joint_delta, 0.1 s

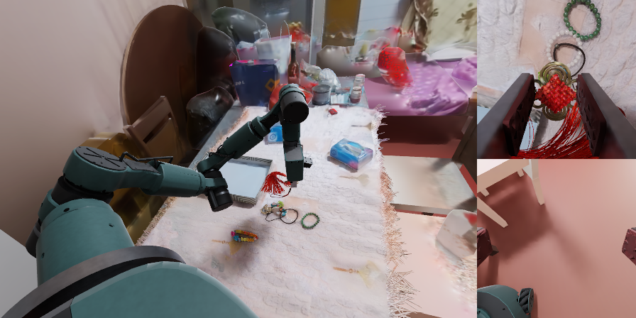R joints 68 -84 70 132 -19 -61 -157, 353 -413 39, 64 1 -77, -1 -100 -3, 86. L joints -140 -77 121 -101 -36 124 3, 581 379 156, 1 -1 -100, -70 -72 0, 25. Base. Head 52 42. Camera 189 40 668, 42 67 -62, 76 -63 -16

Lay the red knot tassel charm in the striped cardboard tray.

L524545436568500450460475 B500500499
